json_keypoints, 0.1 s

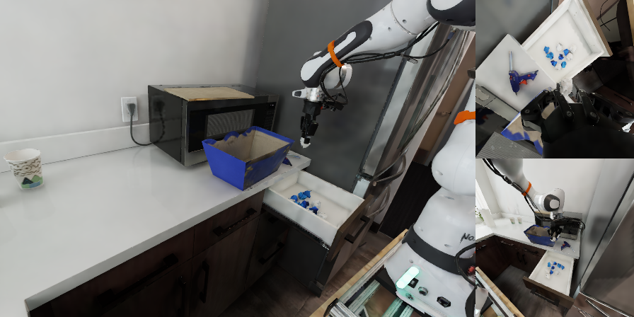R 536 -156 181, -6 2 -100, -84 54 6, 36. Camera -27 661 496, 70 -57 -43, -58 -80 13
{"arm": {"points": [542.4, -158.2, 301.1, 559.2, -171.3, 179.7, 511.9, -141.1, 182.9]}}

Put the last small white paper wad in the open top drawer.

{"arm": {"points": [493.7, -198.4, 254.9, 498.1, -204.3, 134.7, 483.3, -190.0, 135.2]}}
